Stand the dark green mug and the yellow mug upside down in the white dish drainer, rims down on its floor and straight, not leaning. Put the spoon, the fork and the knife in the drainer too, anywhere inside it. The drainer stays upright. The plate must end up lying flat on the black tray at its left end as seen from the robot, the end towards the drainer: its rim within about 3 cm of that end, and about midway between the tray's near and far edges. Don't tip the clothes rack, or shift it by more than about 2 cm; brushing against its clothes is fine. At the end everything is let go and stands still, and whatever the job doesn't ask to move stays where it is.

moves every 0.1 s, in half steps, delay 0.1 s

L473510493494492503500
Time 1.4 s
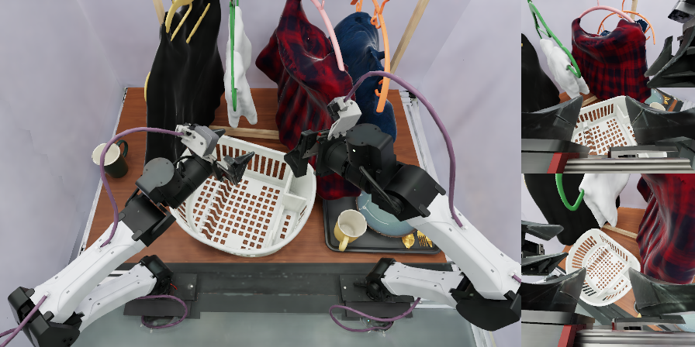C561 R526653350447539575584529545088 L489649353564489576576498435087

L445520485490486504500
L421528478486480506500
L405532477485476507500
L406542478480474509500
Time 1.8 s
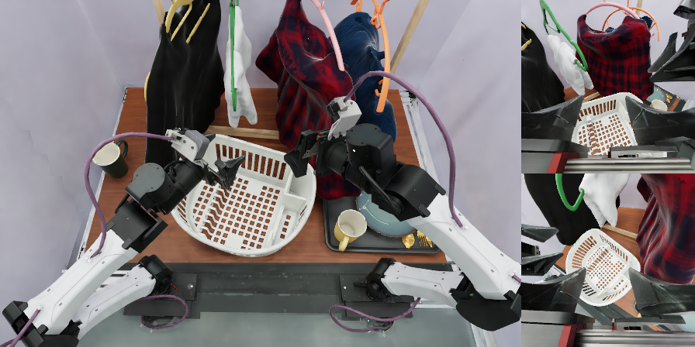C561 R526653350447539575584529545088 L481650351560492579579498439087

L412554481475476512500
L414562483472476512500
L412558481472476509500
L416554477473478507500
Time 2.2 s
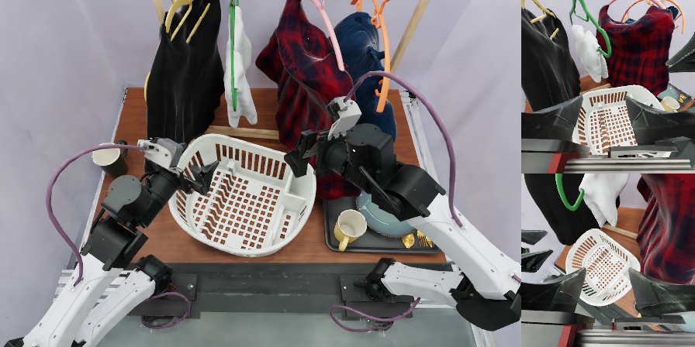C561 R526653350447539575584529545088 L465654348547499588588498453087

L422548474475480506500
L426542472476482504500
L429538472479482504500
L430534474482484504500
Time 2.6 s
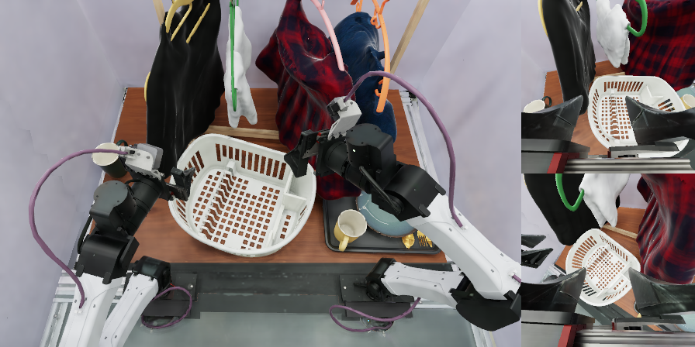C561 R526653350447539575584529545088 L452661346533510594594497467087

L433528474484486504500
L442524477486488506500
L449524484489490506500
L452524489490492507500
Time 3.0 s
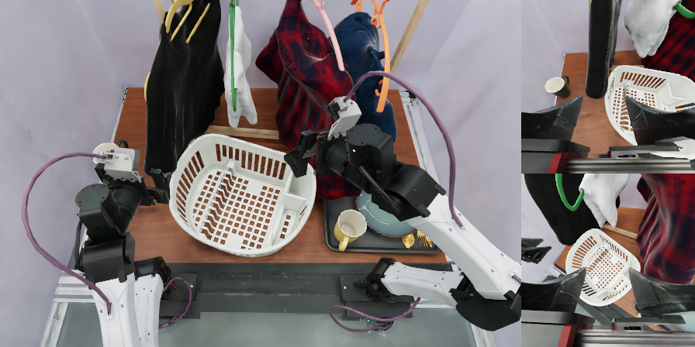C561 R526653350447539575584529545088 L434669344511522597599496490087

L448526496492492509500
L439534508492490506485
L439542519490492504485
L438546526492494503489
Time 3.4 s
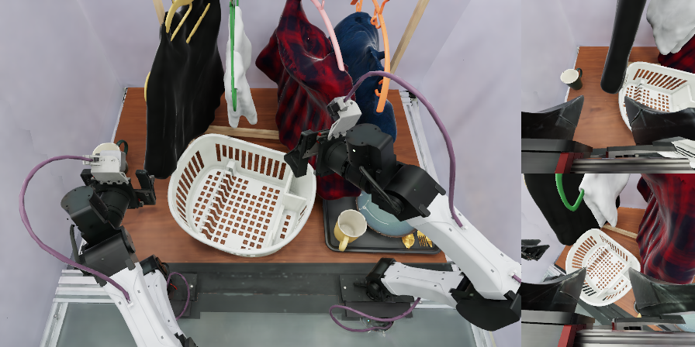C561 R526653350447539575584529545088 L424673343499527596600498502078

L434536536497494506482
L428526542503496508483
L431518545506496508488
L447504537507500510500
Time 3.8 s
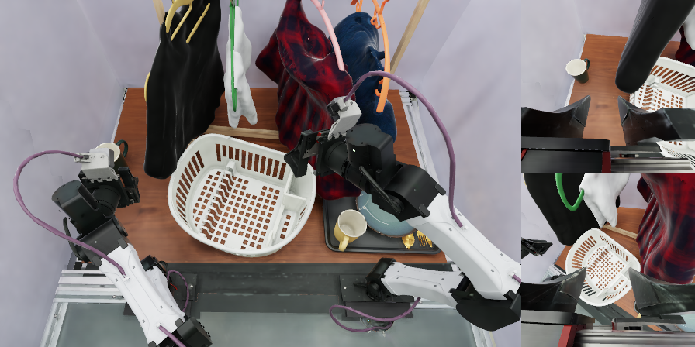C561 R526653350447539575584529545088 L413683347492534594599496510056

L458498534510500510481
L464492531511502511481
L464496529510502510487
L466496526509500508500
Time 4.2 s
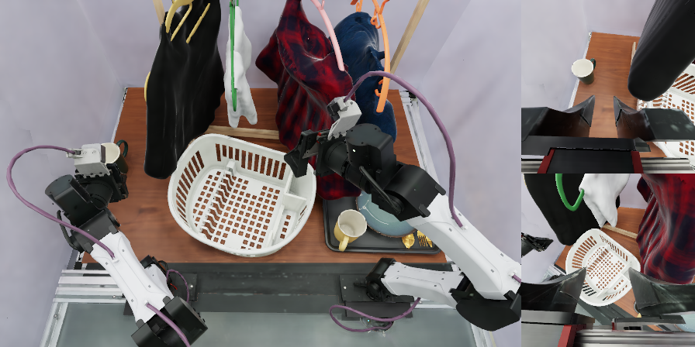C561 R526653350447539575584529545088 L406686351489535593599497512037

L472494523509502508500
L479496519507502507500
L482496516507502507500
L483492514507502507500
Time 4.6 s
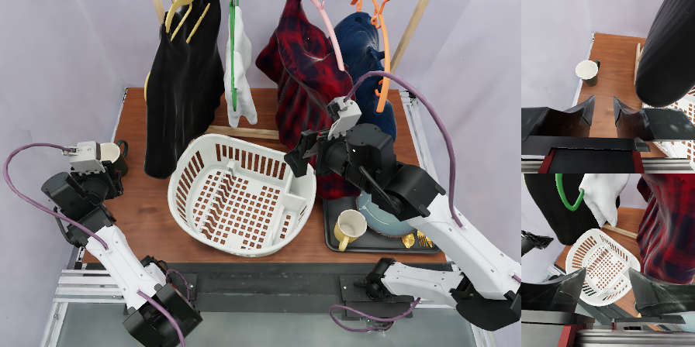C561 R526653350447539575584529545088 L402688354488535593599497514036

L482494516507502507500
L480498514506500506500
L486496511506502506500
L492494509506502506500
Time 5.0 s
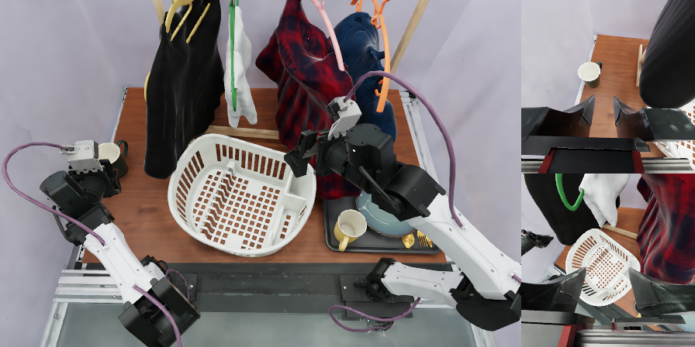C561 R526653350447539575584529545088 L400689355487534593599498514036

L494492506506502506500
L496492504504502504500
L496494504
L496492504
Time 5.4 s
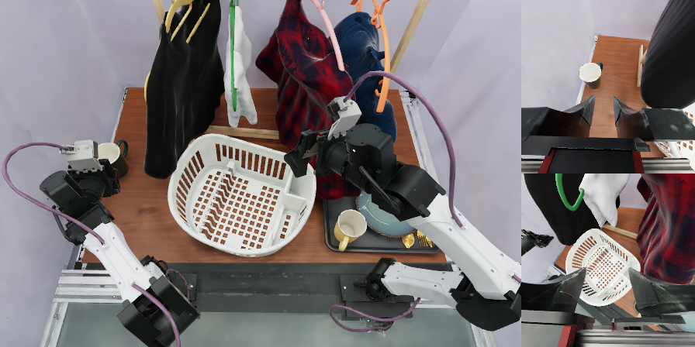C561 R526653350447539575584529545088 L399688355487533593599499515036

L497494503
L500494503
L501496501
hold
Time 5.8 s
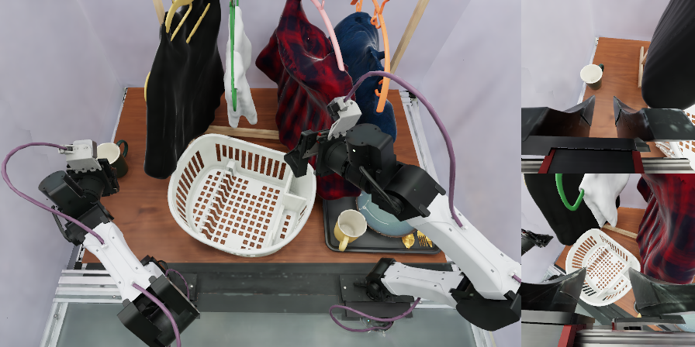C561 R526653350447539575584529545088 L398688356486532594599500515036

hold
hold
hold
L495510520484500499500
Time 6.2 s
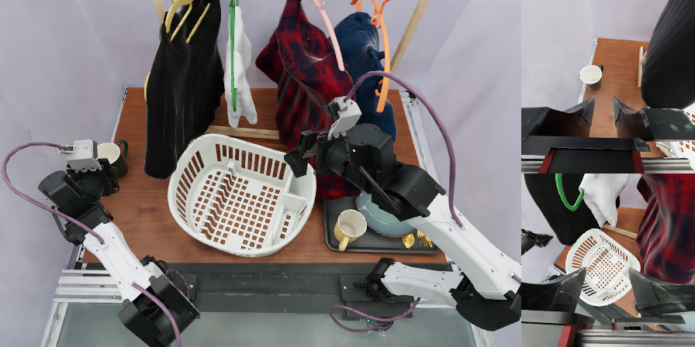C561 R526653350447539575584529545088 L399687356487531594599500514036

L488518538469500497500
L481522554458498498500
L477522558450494499500
L475528548448490499500
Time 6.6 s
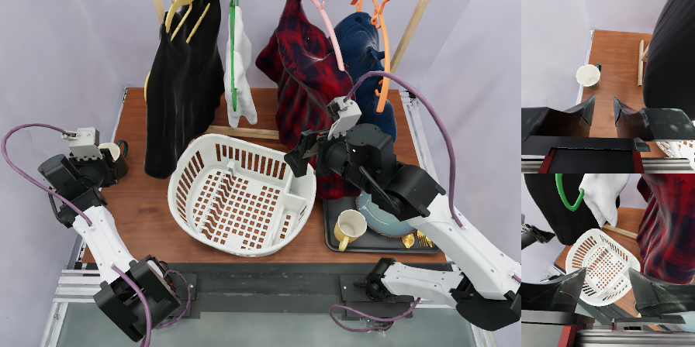C561 R526653350447539575584529545088 L397691363491544590599499510036

L475520543448490502500
L474524541446490503500
L478532537442490502500
L483538534442490502500
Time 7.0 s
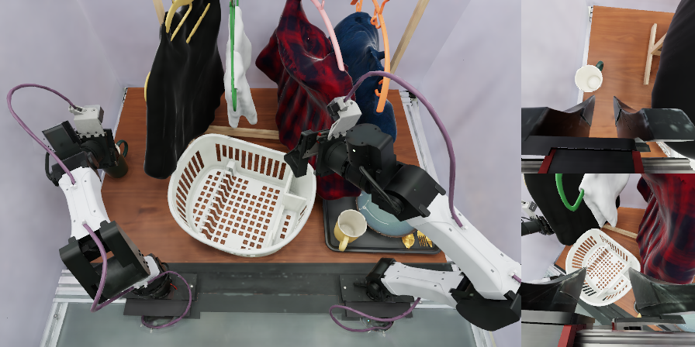C561 R526653350447539575584529545088 L394694374491563577599500511036

L485538533442492502500
L488534527443492503500
L490530518448492502500
L494524509453492502500
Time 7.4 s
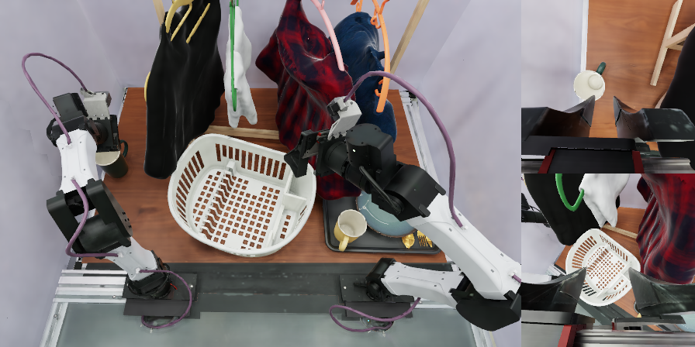C561 R526653350447539575584529545088 L391701384491580559599503512036

L500512492466492503500
L501508487470494502500
L503504489473494502500
L501500499476494502500
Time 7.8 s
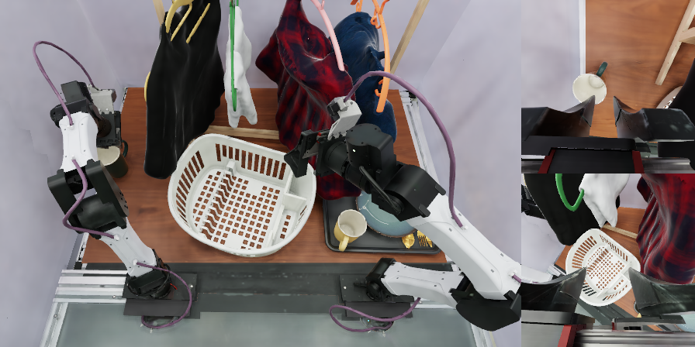C561 R526653350447539575584529545088 L390704387490588547599505512036

L503506500476494502500
L506506494476494502500
L506504494477494500500
L504502496479494502500
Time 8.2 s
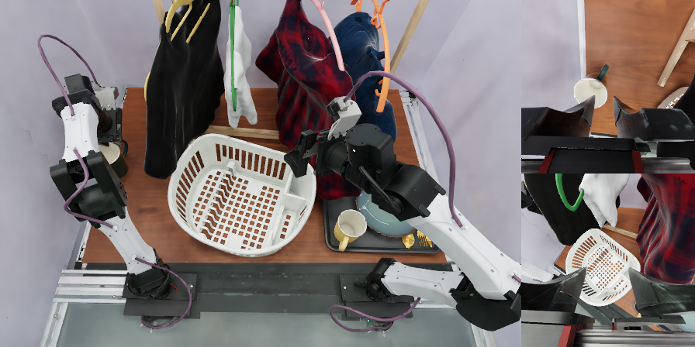C561 R526653350447539575584529545088 L389706390490591540599506511036

L506498491482494502500
L507496487484494502500
L508494483489494500500
L508490483490494502500
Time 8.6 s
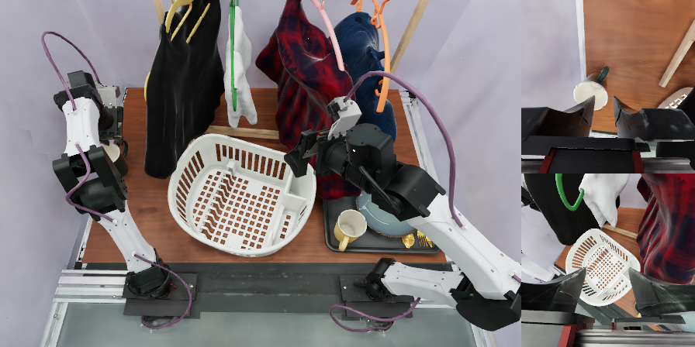C561 R526653350447539575584529545088 L389707391490593536599507511036

L507490484493494501500
L506490486493494501500
L506490489493496501500
L504492493
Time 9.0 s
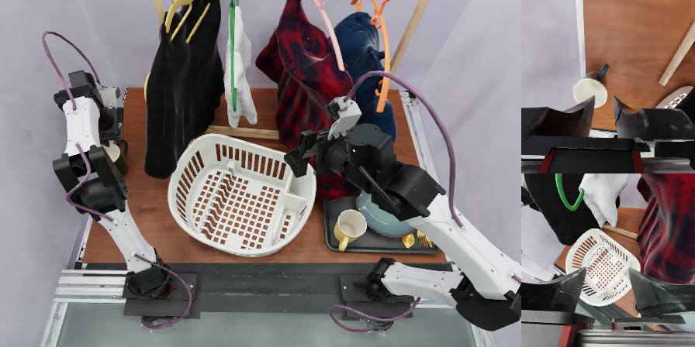C561 R526653350447539575584529545088 L389707390489594533599507512036

L504496496
L501504496
L500506497
L500506500
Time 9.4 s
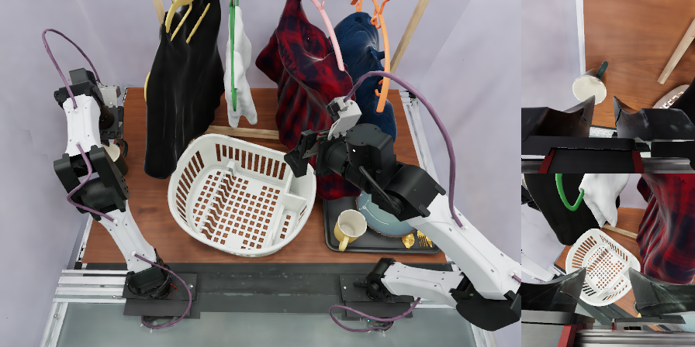C561 R526653350447539575584529545088 L390705389488594532599508513036

L499504501
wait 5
L499524496
L500544492
L500544492
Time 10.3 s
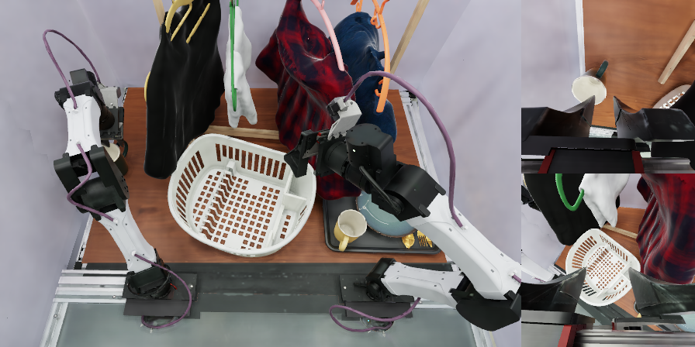C561 R526653350447539575584529545088 L390707389489594531599507513036

L497538497
L493520510511500506500
L492522511511500506500
L494512506510500504500
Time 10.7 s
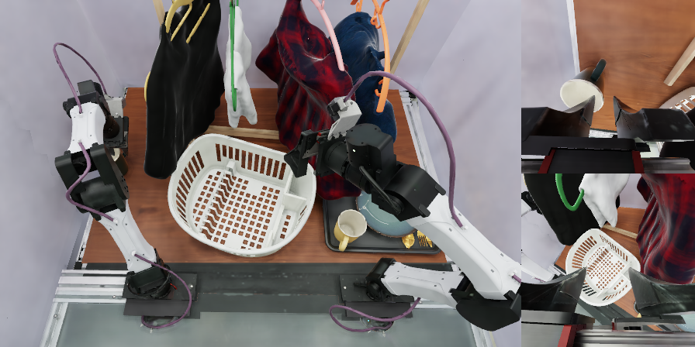C561 R526653350447539575584529545088 L391716387490596528599507513036

L493502510510500504500
L493500510510500504500
L494504506509500503500
L496508501506500503500
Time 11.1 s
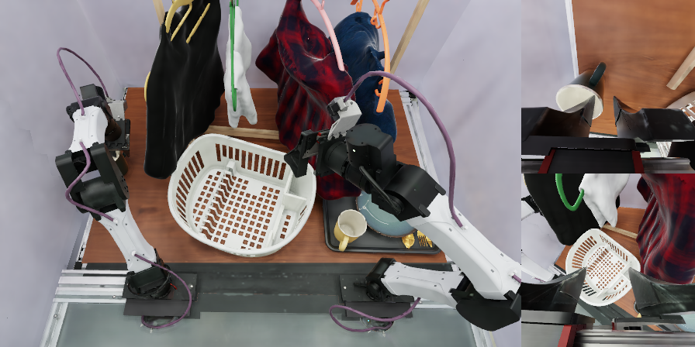C561 R526653350447539575584529545088 L390719388489595529599507513036

L496510501506500503500
L494510503506500503500
L493508501506500503500
L494502500
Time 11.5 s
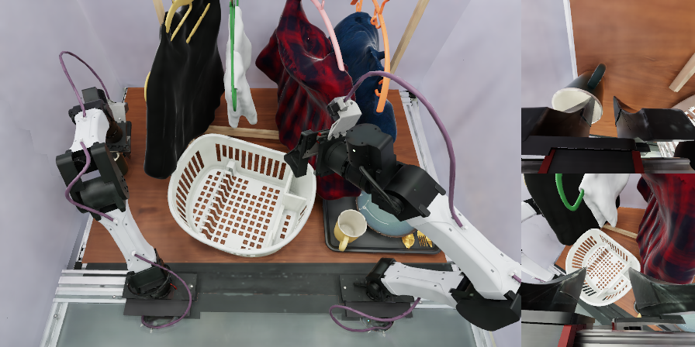C561 R526653350447539575584529545088 L390722388489595530599507513036

L494498500
L494496500
L496496499
L496496499
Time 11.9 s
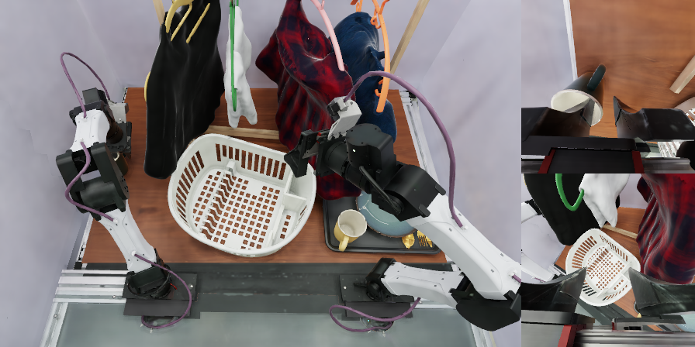C561 R526653350447539575584529545088 L390722388489595530599508513036

L496494499
L494490500
L496488501
L497488500
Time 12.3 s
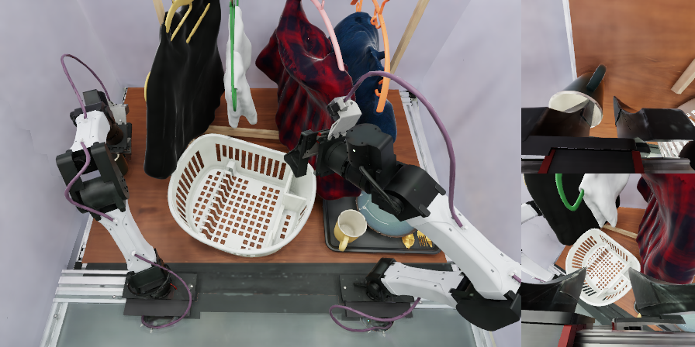C561 R526653350447539575584529545088 L390723388489595530599508513036

L500488500
L500488500
L500492500
hold
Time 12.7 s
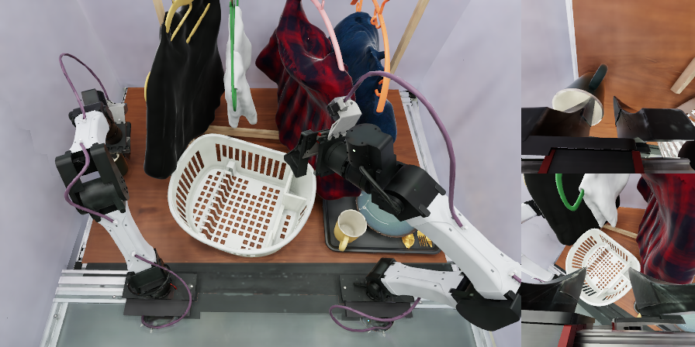C561 R526653350447539575584529545088 L390722388488594532599508514036

hold
hold
hold
L500502500499502499463
L500502500499502499463
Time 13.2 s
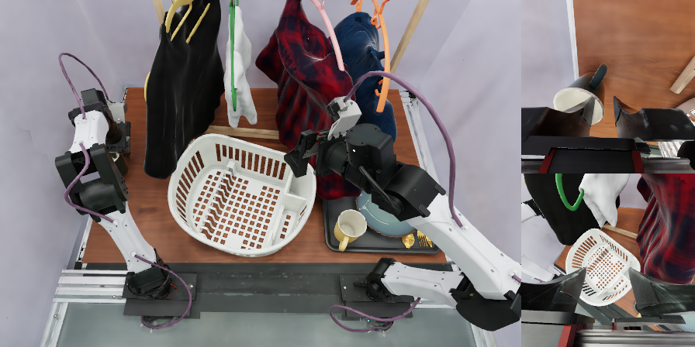C561 R526653350447539575584529545088 L390721388488594532599508514029

L500502500499502499478
L500502500500500500495
L500502500500498500494
L499502501500498500494
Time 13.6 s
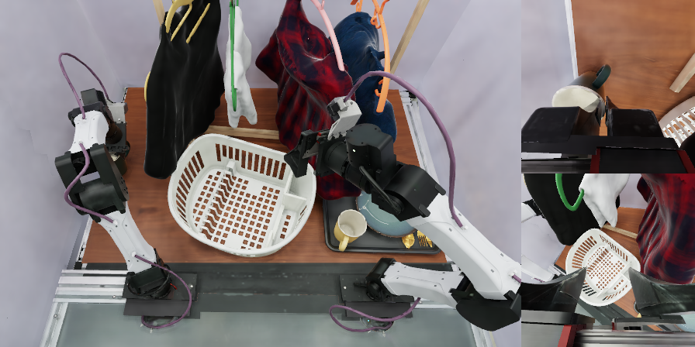C561 R526653350447539575584529545088 L390721388489594532599507513006

L500478486501498496494
L503454472503498491494
L522446452508498483494
L545438437514500474494
L559438440520500472494
L570442443522502466494
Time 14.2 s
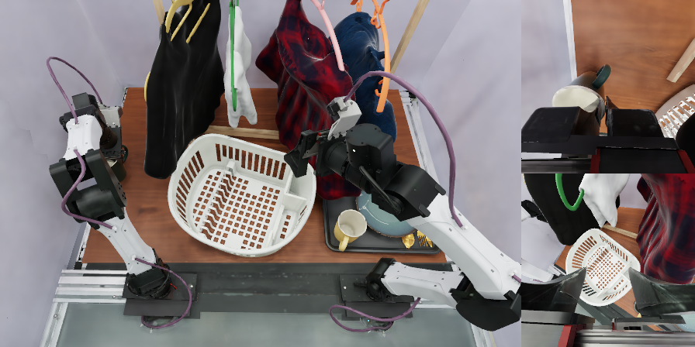C561 R526653350447539575584529545088 L391718380495594532599500515006

L573452448524502462494
L573464451521500462494
L573460448521500462494
L573454448522500460494
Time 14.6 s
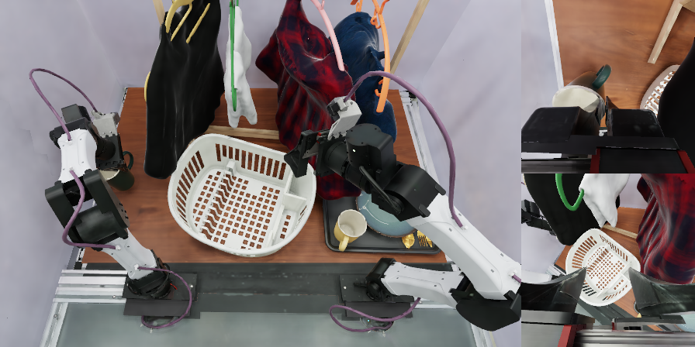C561 R526653350447539575584529545088 L399712370508591540598485515006

L572450447525498460494
L560440441525496466494
L550434440524496470494
L542428440524498473494
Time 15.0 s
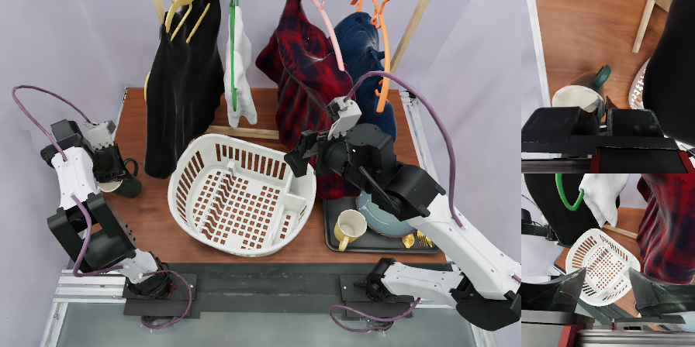C561 R526653350447539575584529545088 L405706360517586548595472516006

L521424445522498483494
L504426450520498494494
L491426455518500501494
L497440477516504501494
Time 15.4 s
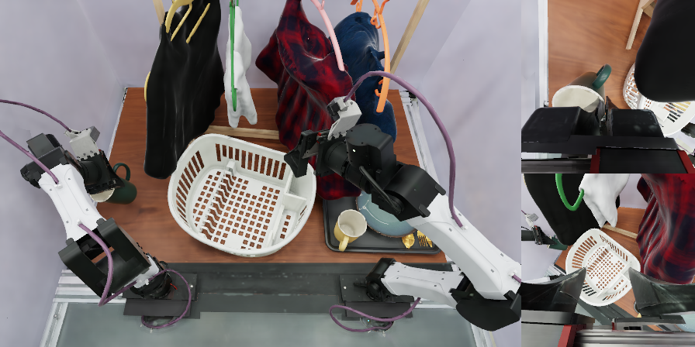C561 R526653350447539575584529545088 L405697349516581556592468521006

R498502490504492507500 L507426482517506505494
R497506480509486511500 L520416480520508508494
R495506470513478518500 L525402469521506510494
R494492469519476521500 L542400466521506507494
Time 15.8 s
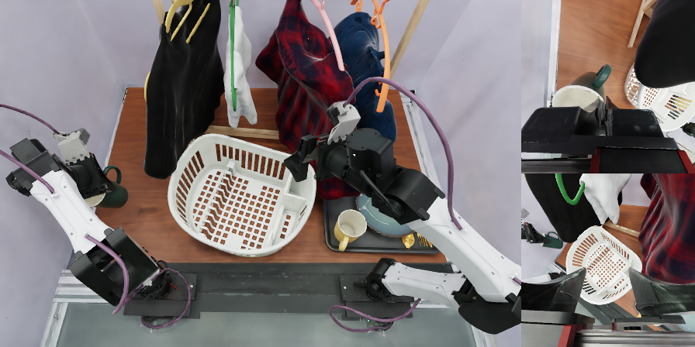C561 R526656348443539573582530548088 L403689344511581558593472522006

R490482473523474525500 L560408467520510503494
R486480475523472525500 L579422471517514497494
R484482485519478518500 L566446484514512494494
R483482483519478518500 L569448487513512493494
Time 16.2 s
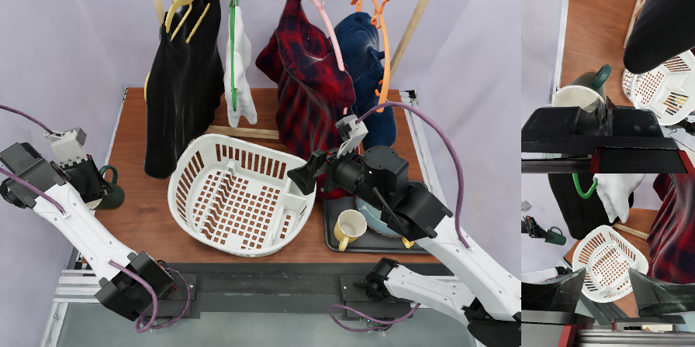C561 R527657343434530569575534556088 L408679337505578563595476521006

R483482480520476520500 L576448491514514491494
R488492475521474521500 L588440488515514490494
R491486480519480518500 L571448494515512490494
R490478479521478518500 L575448492514510486494
